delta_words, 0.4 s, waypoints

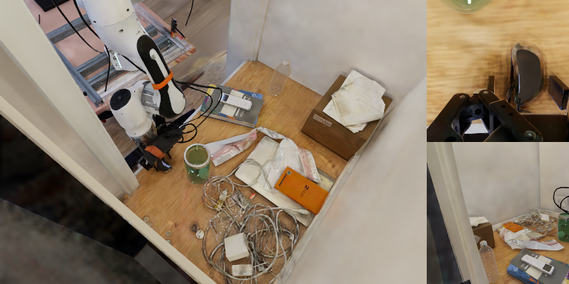R -176 983 428, 22 96 -16, -66 3 -75, 64. Camera 997, 2 88 47, 100 -2 0

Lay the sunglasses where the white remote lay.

R right 3 down 8 near 10 tipaway 0 close 54
